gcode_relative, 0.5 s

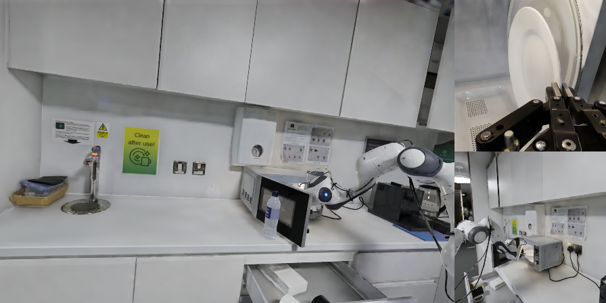R 786 32 90, 88 -13 -46, -45 6 -89, 5. Camera -114 973 488, 86 -51 -10, -50 -86 12

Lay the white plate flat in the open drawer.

G91 G1 X0.2 Y0.1 Z0.2 A0.0 B0.3 C-0.1 S0.3
